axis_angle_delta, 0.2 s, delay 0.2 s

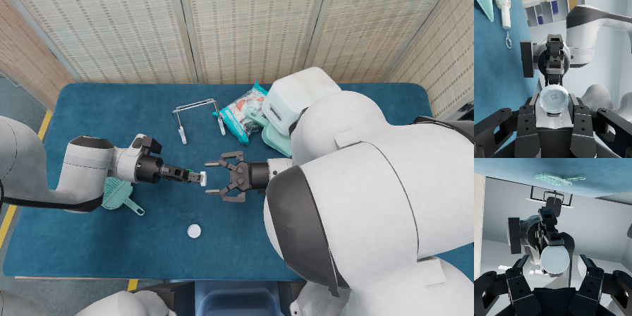R 343 35 170, 2 100 0, -98 2 -19, 61. L 344 70 169, -26 -97 -4, -18 0 98, 36. Camera 118 -34 864, 37 -1 -93, -7 -100 -2

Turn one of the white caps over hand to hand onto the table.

right position: 0.3 0.3 -0.1; rotation: -0.51 0.82 -0.26 1.0
left rotation: 0.33 -0.25 -0.91 0.1; gripper: 0.0
